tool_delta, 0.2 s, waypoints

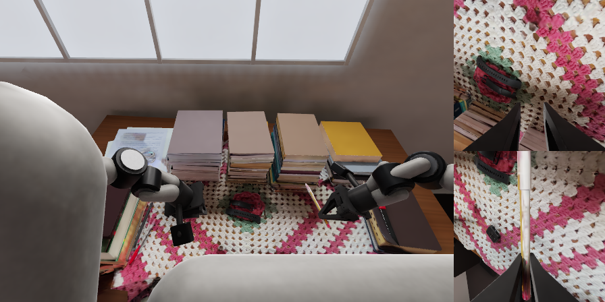R 255 537 287, -58 82 4, 81 57 11, 7. L -69 550 301, 39 92 9, -91 40 -8, 21. Base. Camera 672, 0 72 69, 100 0 0

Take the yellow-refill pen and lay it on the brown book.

R495539477492501502493 L503538496490502504501 B499500500
